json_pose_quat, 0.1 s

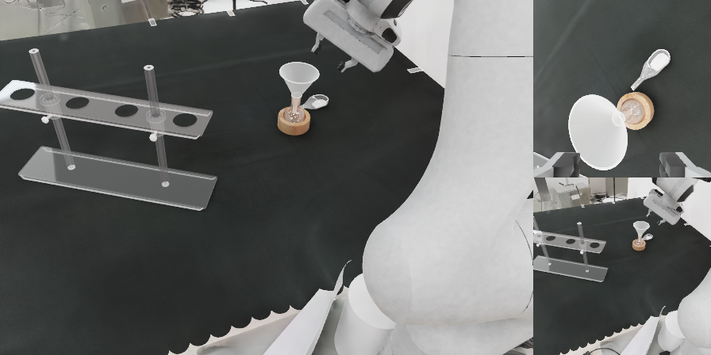R 640 -130 198, 22 43 -88, -46 -75 -48, 55. Camera -184 309 719, 67 -25 -70, -31 -95 4
{"arm": {"position": [0.640, -0.130, 0.198], "rotation": [0.244, -0.934, 0.256, -0.049], "gripper": 0.055}}

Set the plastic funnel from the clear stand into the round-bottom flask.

{"arm": {"position": [0.639, -0.129, 0.201], "rotation": [0.245, -0.934, 0.254, -0.052]}}
